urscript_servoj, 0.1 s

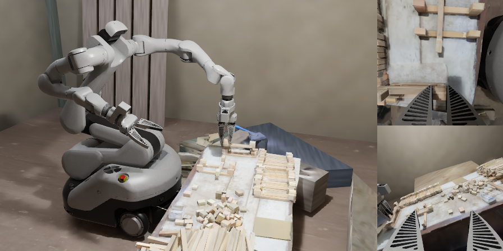R joints -123 15 14 -167 22 -31 10, 340 -268 224, 92 1 -40, -12 -94 -31, 119. L joints -42 11 115 -59 -33 49 -64, 589 106 97, -1 7 -100, -99 -12 0, 31. Camera 1011 -1675 849, -32 88 -34, 94 34 0
servoj([-2.1458, 0.2539, 0.2373, -2.9098, 0.3881, -0.5338, 0.1775]) # right
rq_move(2) # right
servoj([-0.7269, 0.1945, 2.0079, -1.0213, -0.5715, 0.8607, -1.1118]) # left
rq_move(189) # left

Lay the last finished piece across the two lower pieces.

servoj([-0.7323, 0.1999, 2.0076, -1.0302, -0.5758, 0.8622, -1.1072]) # left
rq_move(217) # left
